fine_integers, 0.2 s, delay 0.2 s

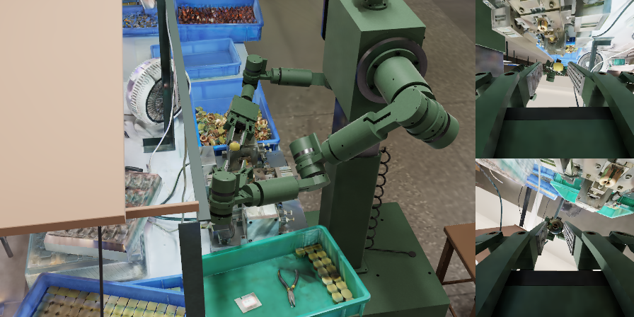R 394 22 219, 29 96 0, -88 27 -39, 29. L 414 147 230, -24 -92 -31, 97 -23 -6, 45. Camera 616 1510 1346, -12 -77 -62, -99 15 0
39442,2229,21863,-12022,10794,6819,2874,41444,14679,23023,16180,13373,-12437,4454

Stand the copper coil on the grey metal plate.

39124,6095,21870,-10976,11069,7263,1763,40970,12165,22815,15795,13111,-12822,4618
